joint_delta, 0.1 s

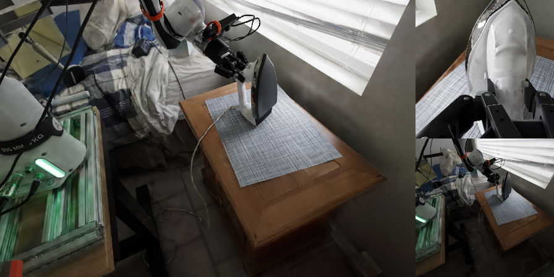R joints 1 51 28 -104 -91 93 -28, 611 53 160, 33 -85 -41, -93 -36 1, 36. Camera 281 -499 561, 18 65 -73, 91 -40 -13

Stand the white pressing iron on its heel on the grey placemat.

R498501502500502504506471
